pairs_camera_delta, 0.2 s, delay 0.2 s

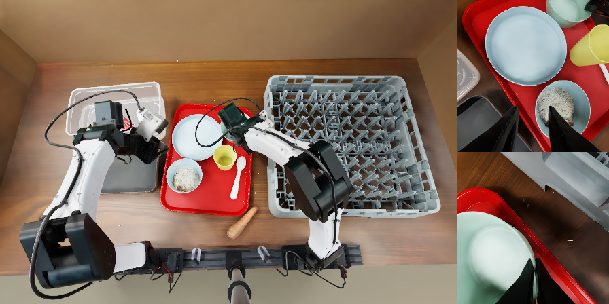R 72 -53 893, 17 -6 98, 66 75 -7, 4. L -203 -17 767, 47 2 88, 76 50 -41, 31. Camera 862, 0 -35 -94

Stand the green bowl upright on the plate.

R: position x=+0 y=+0 z=+0 rotation rx=+0.0 ry=+0.0 rz=-0.1 grip=-4 | L: position x=+22 y=+24 z=+17 rotation rx=+1.1 ry=+5.3 rz=+6.4 grip=-1
